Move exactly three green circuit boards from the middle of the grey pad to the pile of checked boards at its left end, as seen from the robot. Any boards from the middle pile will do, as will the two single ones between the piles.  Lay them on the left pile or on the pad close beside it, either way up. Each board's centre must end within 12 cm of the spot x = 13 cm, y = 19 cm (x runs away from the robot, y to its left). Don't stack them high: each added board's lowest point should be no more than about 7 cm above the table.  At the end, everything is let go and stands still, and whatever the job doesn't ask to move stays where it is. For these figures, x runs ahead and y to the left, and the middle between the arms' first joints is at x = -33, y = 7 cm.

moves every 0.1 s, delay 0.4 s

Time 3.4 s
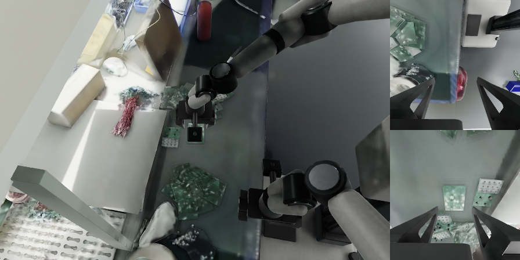C560 R500698371501600499400501501073e578614402 L542677294503600498599497486089e584588233

hold
hold
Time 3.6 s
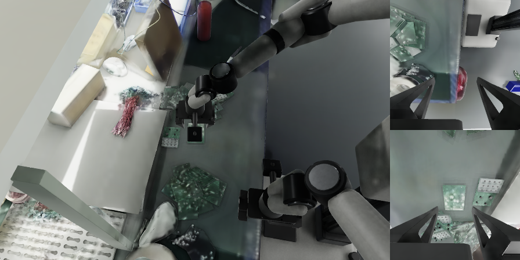C560 R500698371501600500400501501073e578614402 L542677294503600498599497486089e584588233

R501508499
R501514499
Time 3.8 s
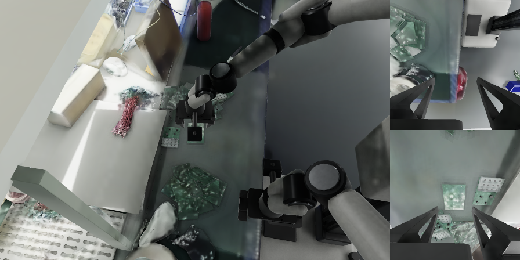C560 R500698372501600500400501501073e578614402 L542677294503600498599497486089e584588233

R502517499
R502514498
R500510498
R500508498
